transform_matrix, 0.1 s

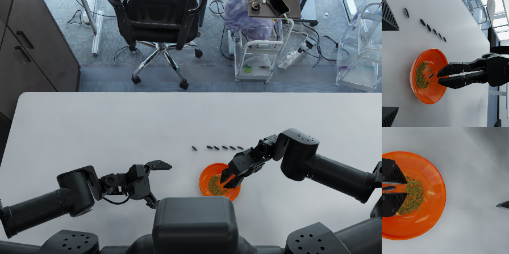R 282 -133 62, -25 43 -87, 86 51 0, 14. L 275 41 92, 17 -85 -50, -98 -19 0, 108. Camera 11 3 1150, 41 -1 -91, -2 -100 0
right matrix: -0.441 0.861 -0.253 0.282 0.748 0.508 0.427 -0.133 0.496 -0.001 -0.868 0.062; gripper: 0.014
left matrix: 0.094 -0.981 0.169 0.275 -0.491 -0.194 -0.849 0.041 0.866 -0.003 -0.500 0.092; gripper: 0.108

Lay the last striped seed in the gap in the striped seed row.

right matrix: -0.437 0.862 -0.256 0.280 0.749 0.507 0.427 -0.133 0.498 -0.005 -0.867 0.044; gripper: 0.013
left matrix: 0.095 -0.981 0.169 0.275 -0.492 -0.194 -0.849 0.041 0.866 -0.002 -0.501 0.092; gripper: 0.107
